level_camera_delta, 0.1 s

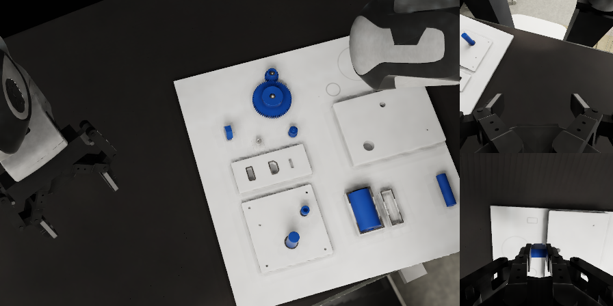R 253 924 440, -2 100 3, 32 3 -95, 19. L -184 828 193, 30 88 -37, -77 0 -64, 85. Camera 1017, 0 95 30, 100 0 0

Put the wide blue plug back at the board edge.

R518520518497499498481 L500500500500500500501
